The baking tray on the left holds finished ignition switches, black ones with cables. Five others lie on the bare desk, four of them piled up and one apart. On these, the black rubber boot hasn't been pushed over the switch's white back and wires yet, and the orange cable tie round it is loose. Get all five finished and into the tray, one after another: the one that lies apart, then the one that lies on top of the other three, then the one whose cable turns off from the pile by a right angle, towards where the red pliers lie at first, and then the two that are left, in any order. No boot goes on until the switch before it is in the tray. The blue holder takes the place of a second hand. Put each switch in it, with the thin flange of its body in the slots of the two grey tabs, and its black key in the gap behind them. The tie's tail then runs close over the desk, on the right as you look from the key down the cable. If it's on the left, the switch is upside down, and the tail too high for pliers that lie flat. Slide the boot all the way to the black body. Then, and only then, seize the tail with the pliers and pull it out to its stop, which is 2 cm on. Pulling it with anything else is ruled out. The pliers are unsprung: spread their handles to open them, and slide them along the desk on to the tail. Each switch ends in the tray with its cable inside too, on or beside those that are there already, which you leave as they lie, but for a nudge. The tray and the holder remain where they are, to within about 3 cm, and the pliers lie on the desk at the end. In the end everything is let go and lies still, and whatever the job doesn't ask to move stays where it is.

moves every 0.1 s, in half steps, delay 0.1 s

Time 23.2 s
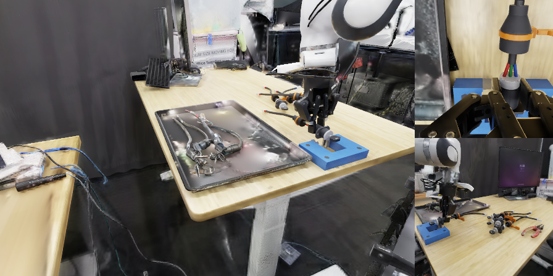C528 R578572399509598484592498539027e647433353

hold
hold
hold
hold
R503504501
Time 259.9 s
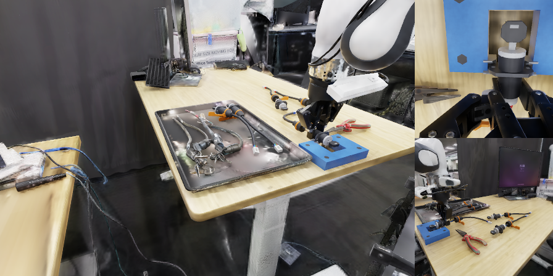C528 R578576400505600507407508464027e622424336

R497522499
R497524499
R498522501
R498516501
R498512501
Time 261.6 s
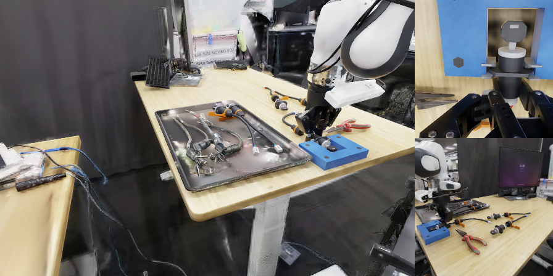C528 R578580400505600507407507464031e621426339

R500502500500500500505
R499494503
R500500500
hold
hold
hold
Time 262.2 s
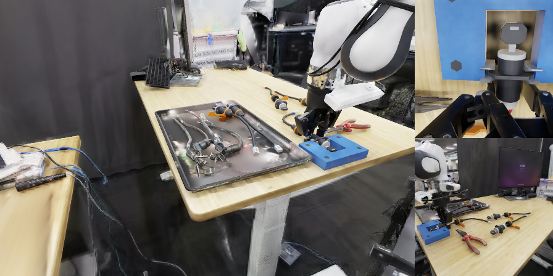C528 R578581399505600507407507464040e620427340

R498498505
R496496512
R494492517
R493490522
R493488522
R496486523
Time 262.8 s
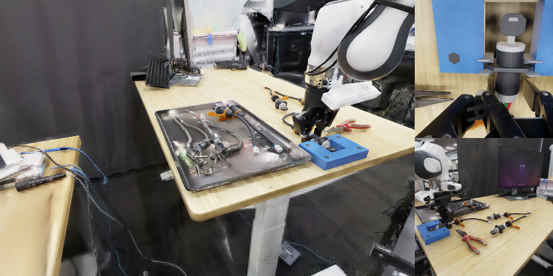C528 R576581401505600507407507464040e620427341

R496484523
R498484522
R500482522
R500482522
R501482519
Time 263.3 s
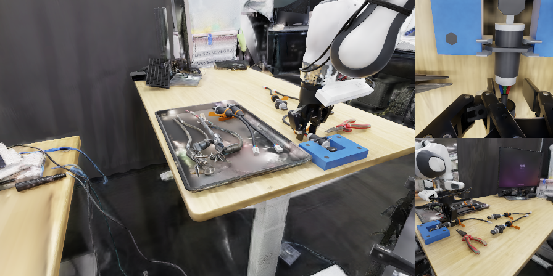C528 R574580406504600508407507464040e619428342

R501482519
R501464513
R500446506495498498500
R501416502503496501500
R500386496510496505500
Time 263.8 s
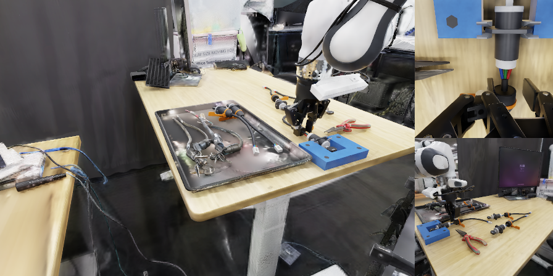C528 R573577409505600508407507465040e620428341

R507400491510496503500
R518426480504496500500
R525456475
R525476475
R522484479
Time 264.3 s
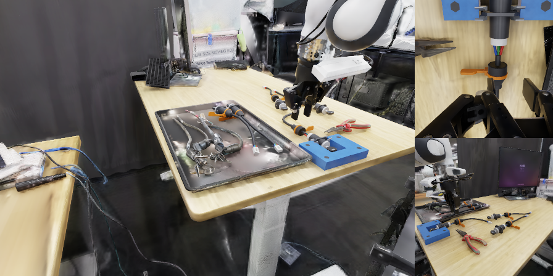C528 R570566411502599514406507465040e622424333

R519484482
R516482485
R511484489
R506490493
R501496497
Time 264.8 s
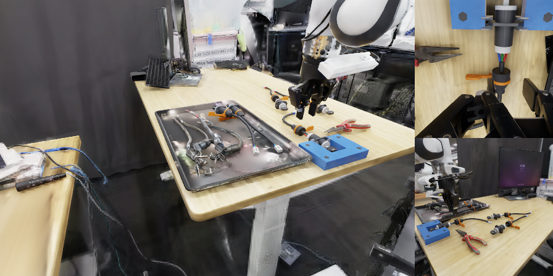C528 R573564409503599512407507464040e624422331

hold
R499504503
R497504503
R497504503
R497504503
R497504503
R497504503
R497504503
R497504503
R497504503
R497502503
R496500506
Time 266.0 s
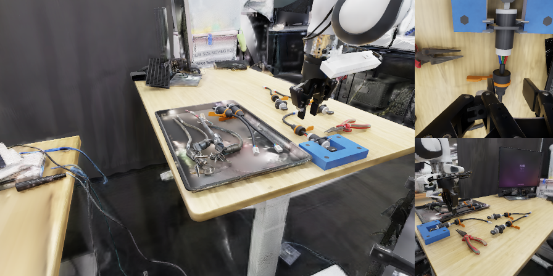C528 R573564408503599512407507464040e624422330

R496500506
R498500505
hold
hold
hold
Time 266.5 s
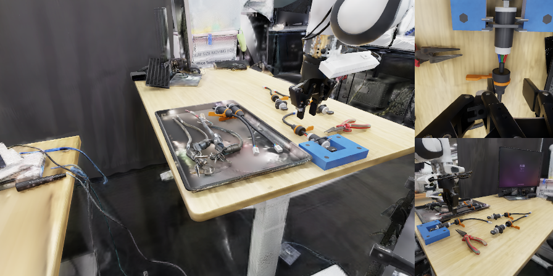C528 R573564408503599512407507464040e624422331

hold
R492510524497500499492
R484520547495500498492
R477530569492500497495
R475538580490500495500
R477546575491500493500
R482552565492500495500
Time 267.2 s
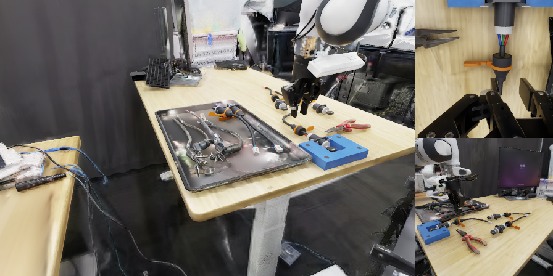C528 R570566417503600509407506465032e621426338

R489556545493498494500
R496556527496498495500
R502546510498496494490
R504536500500496496490
R507520491503498497493
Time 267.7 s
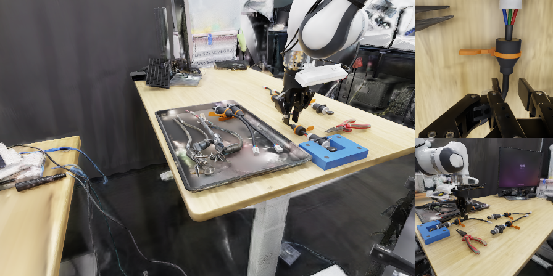C528 R568576423504600505407505465025e618433349

R507508485
R512502470
R519502454
R525500441
R528494434506500498500
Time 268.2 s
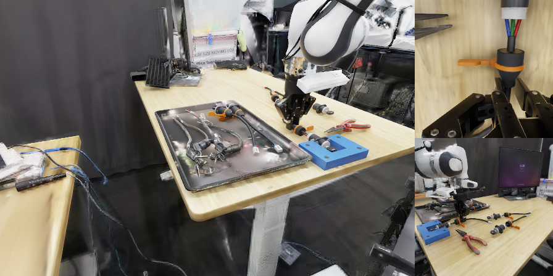C528 R569580420504600504407505464021e618433350

R528488434506502498500
R534490421
R536494415
R535496414502502495500
R536496415502502493500
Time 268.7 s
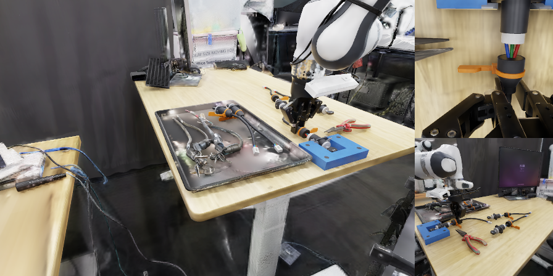C528 R572580415503600506407505463022e619431347

R534496416500502494500
R530496428
R525494441
R522494451
R522496451
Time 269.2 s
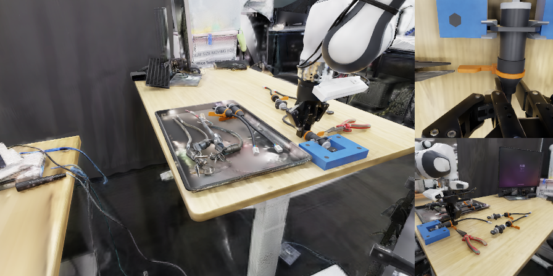C528 R574580409503600506407505463022e620429344

R512494474
R504492499
R504492499
R503494497
R500488496500502496522
R500482496501502497522
R499458492501502497519
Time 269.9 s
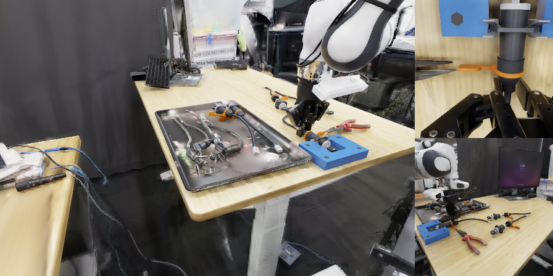C528 R574579410504600506407506463029e620429344

R499436487500502496510
R498410488508500499500
R498392488516498502500
R504414483513498501500
R514444475508498499500
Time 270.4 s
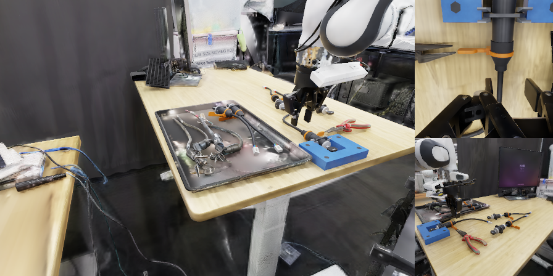C528 R571569412502599510407506464044e621426338

R519472471
R516488475
R513492478
R512492480
R510490486
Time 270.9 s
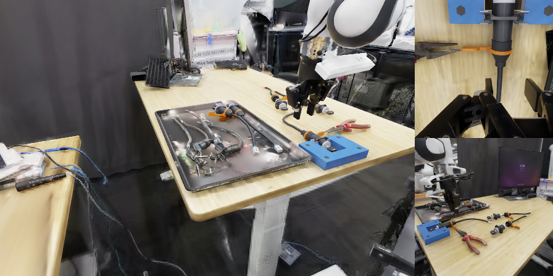C528 R572565410502599513407507464044e623423332

R508490488
R506492493
R504496499
hold
hold
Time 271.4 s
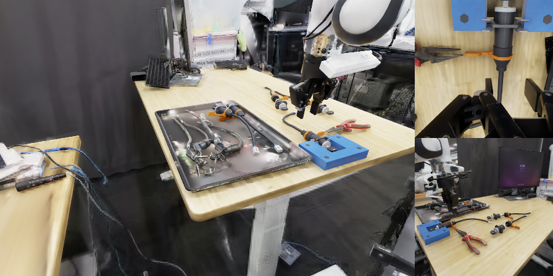C528 R573563408503599513407507464044e624422329

R497504503
R496504501
R496504501
R496504501
R496504501
R497504503
R497504503
R497504503
R497502503
R497502503
R497500503
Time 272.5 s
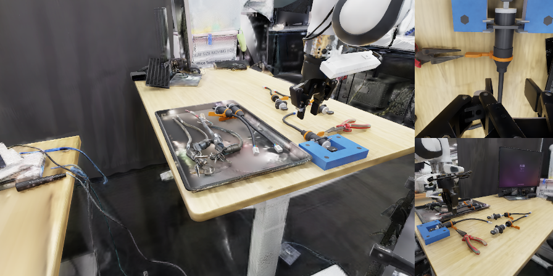C528 R573564408503599513407507464044e624422330

R498500505
R497500503
hold
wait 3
R519500504499484498492
R537500507499468496492
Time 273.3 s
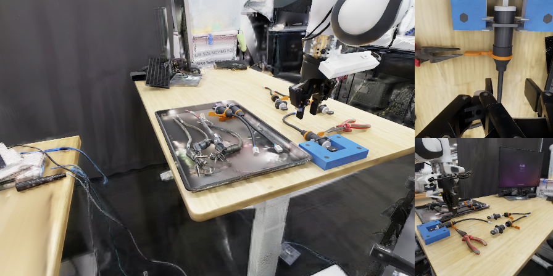C528 R573564408503599513407507463043e624422330

R553500510498456494494
R563500508498450494500
R565500503498448494500
R566500498498446494500
R566496498499446496500
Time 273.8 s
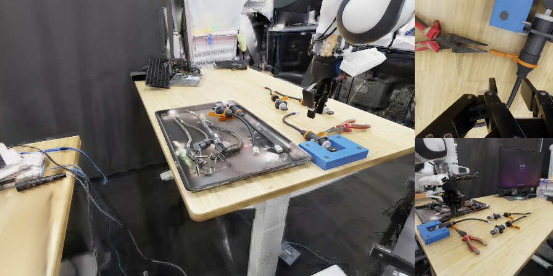C528 R582565412503599511421509439035e626422331

R566494498499446496500
R566490498500446496500
R566490498502446495500
R568490498502444495500
R568490498502444495500
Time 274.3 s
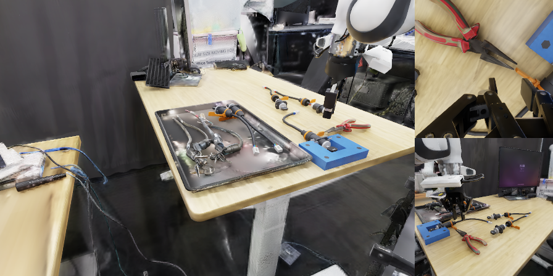C528 R593566414502600509447509416035e628422331

R568490500502446495500
R566490500502446495500
R566490500502446495500
R566490500502446495500
R566490500502446495500
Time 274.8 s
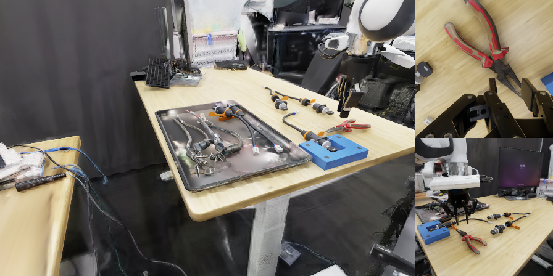C528 R604566415503600508480508402035e631421331

R566490498502446495500
R564490499502446495500
R564490499502446495500
R546490497503462497500
R542490497503464497500
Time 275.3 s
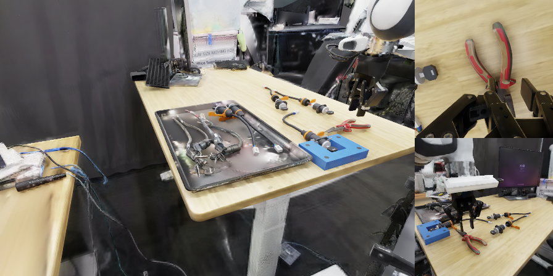C528 R615566417504600507513507401035e633421331

R536492495503466497500
R536492495503466497500
R530492495504476499500
R523498493504482499500
R517504494504484499500
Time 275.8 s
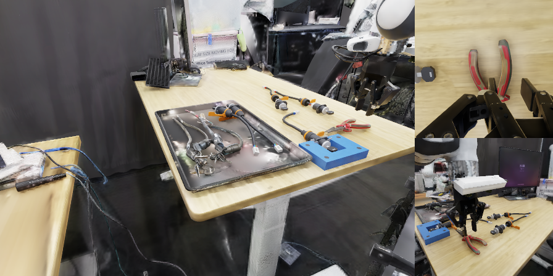C528 R621566418504600507532506405035e634421331

R512510493504486499500
R511514496506486498500
R513518499506486498500
R513518499506486498500
R513514499504490499500
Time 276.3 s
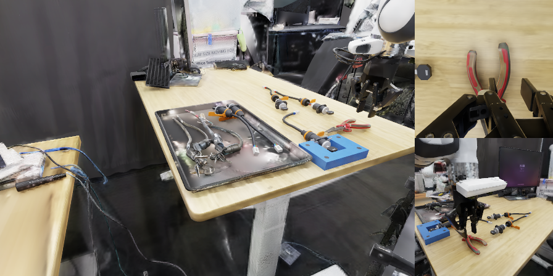C528 R622568418504600507539505408035e635422332

R511508500504492500500
R509504501504494500500
R509502501506496500500
R507500502506498500500
R506500500
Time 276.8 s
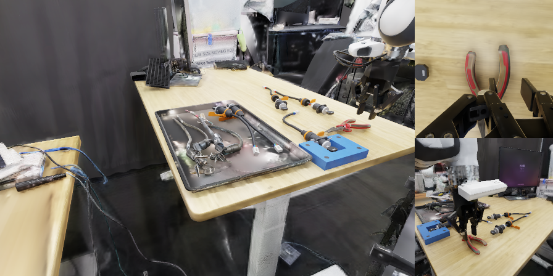C528 R622569418504600507542505409035e635422333

R506502498
R505500496
R503498497
hold
R500496500
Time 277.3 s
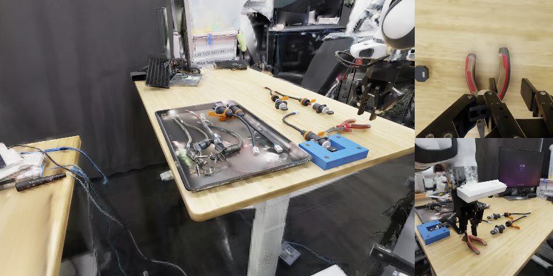C528 R623570418504599509542507410035e635422333

R500496500
R499496498
R499496498
R499496498
R499496498
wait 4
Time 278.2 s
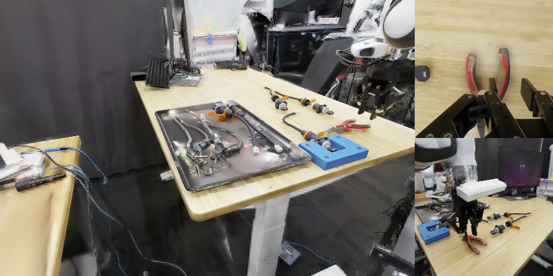C528 R623569418504599510543507410035e635422333

hold
R500506500498504501500
R500512500498508501500
R500512500498508501500
R499518503
R499524503
R498528505
R498532507
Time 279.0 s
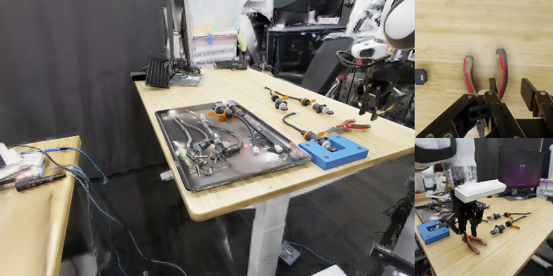C528 R624570417504599509540507408035e635422333

R497534510
R495534510
R496534512
R494534513501502502500
R495532515
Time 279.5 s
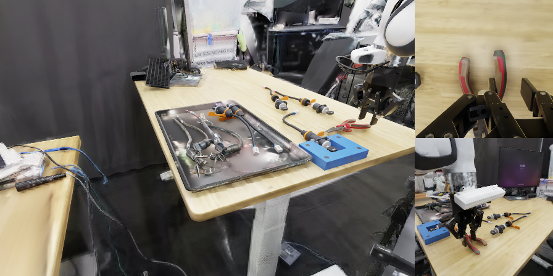C528 R624573417504599509540507408035e636423336

R495526515
R495520515
R496516517
R496512517
R495516519500502500539
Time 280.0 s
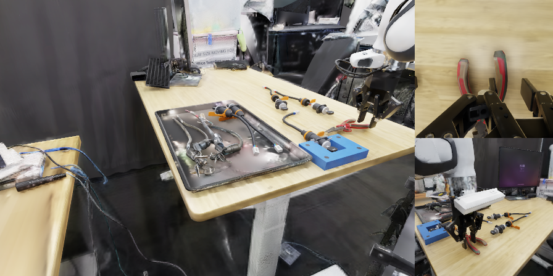C528 R624576417504599509539507408035e636424339

R493516520500502500539
R494514517500500500536
R494512517500500500527
R494508517500500500518
R494506517500500500509
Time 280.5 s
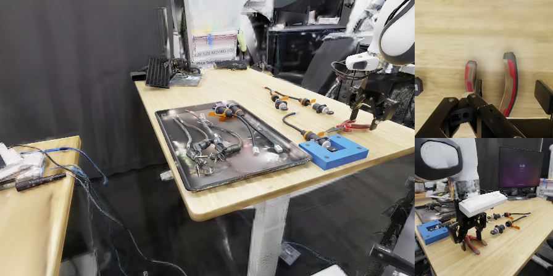C528 R623578420504599509539507408070e635426342

R494504517
R494502517
R494502517
R496502512
R498502505
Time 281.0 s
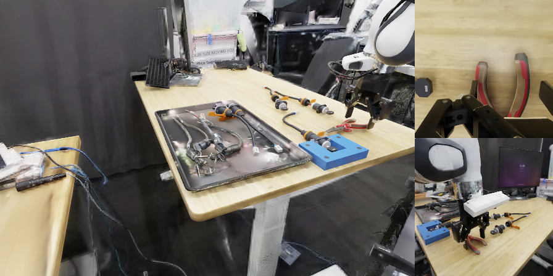C528 R622578423504599510539508408075e635427344

R502500495
R506498487
R507496485
R509494479
R512494474
R513492472
R512488470
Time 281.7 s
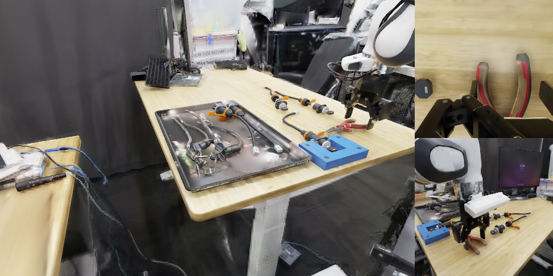C528 R622579423504599510538507408075e635427345

R513484467
R514482469
R513482473
R511484479
R510484481
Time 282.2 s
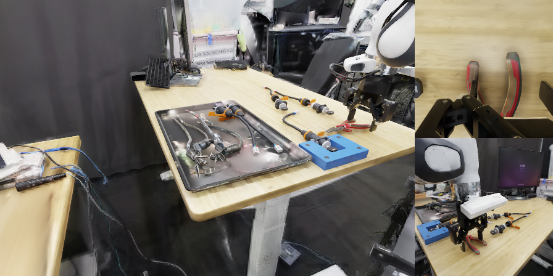C528 R623579420504600509538506408075e635427343

R509486484
R508488486
R505490492
R502494495
hold
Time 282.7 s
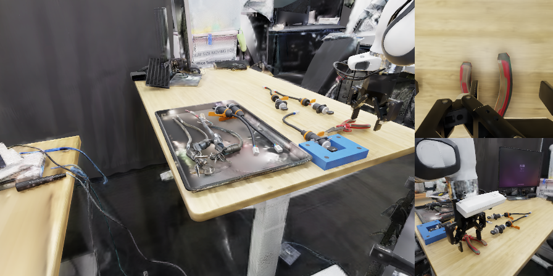C528 R624577418505599509538507408075e636425341

hold
R496504501
R497504503
R499504503
R499504503
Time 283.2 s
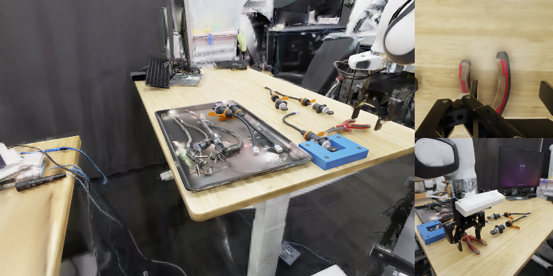C528 R624577417504599510539507408075e636425340

R499504503
R499504503
R499504503
R499504503
R499504503
R499504503
R499502503
R500502504
R500500504
R500500504
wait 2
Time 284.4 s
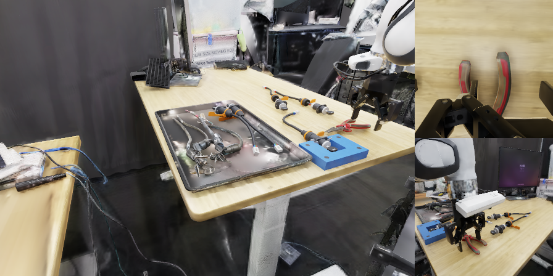C528 R624577418504599509539507408075e636425340

hold
R499484498500500500461
R498466494500500500461
R499450492500500500465
R503438486499500498474
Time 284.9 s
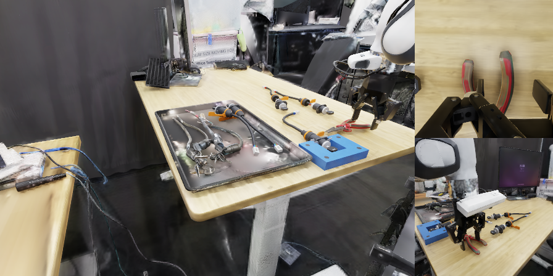C528 R623576419503599510538508408057e636425340

R505446485499500496484
R505460485497500497493
R505474481
R507486480
R507490480
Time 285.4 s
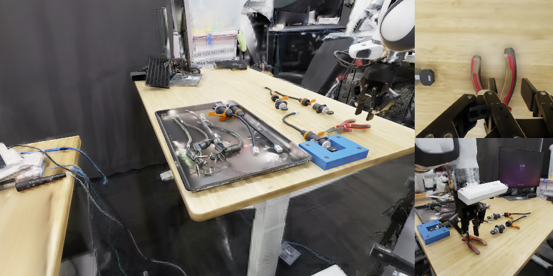C528 R623570420503599511538509408036e635423335

R507490480
R505490481
R504488483
R503490486
R503492490
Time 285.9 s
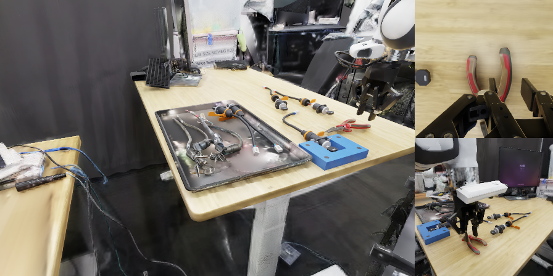C528 R623570418504600509538507408036e635422334

R502496495
hold
hold
hold
hold
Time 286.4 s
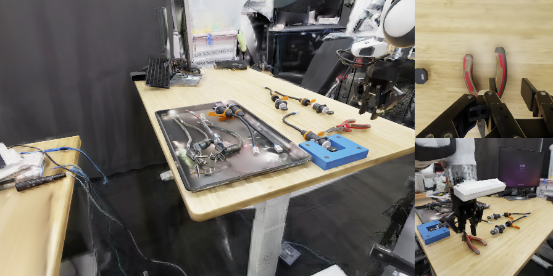C528 R623569417504600509538507408036e635422332

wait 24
R501506502
R501512504
R501512504
R502514506
R503516507
